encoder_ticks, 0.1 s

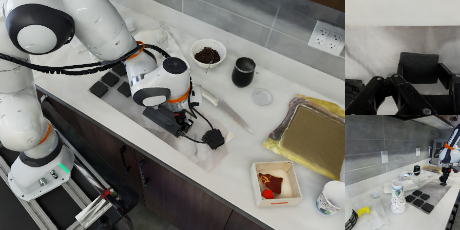R joints -23 12 -4 -147 3 160 -38, 401 -205 25, 2 0 -100, -13 99 0, 52. Camera -50 -661 1043, 39 41 -82, 72 -69 0
1784,2182,2004,370,2080,3874,1620,52

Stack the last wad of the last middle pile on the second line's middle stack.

1825,2111,2002,321,2046,3843,1689,12
